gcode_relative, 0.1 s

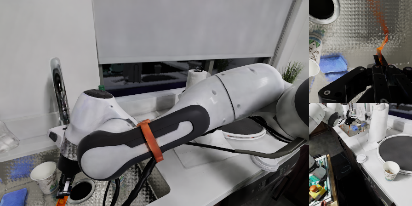R 508 691 16, 2 40 -92, -100 4 0, 5. Camera 140 560 468, 83 -36 -42, -37 -93 5

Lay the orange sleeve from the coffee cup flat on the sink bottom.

G91 G1 X-0.6 Y-12.8 Z-8.4 A0.0 B0.0 C0.0 S0.0
